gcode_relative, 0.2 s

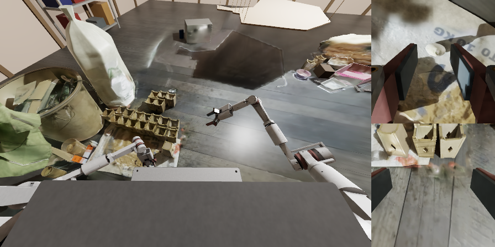R 624 -147 338, 10 66 -74, 99 -15 0, 77. L 358 264 112, -20 -7 -98, -34 94 0, 35. Base. Camera 117 0 1046, 56 1 -83, 1 -100 0

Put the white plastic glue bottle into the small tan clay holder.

T1 G91 G1 X0.0 Y0.0 Z0.0 A0.0 B0.0 C0.0 S78.1
T2 G91 G1 X-4.7 Y-0.5 Z-19.4 A0.2 B0.2 C0.1 S34.8
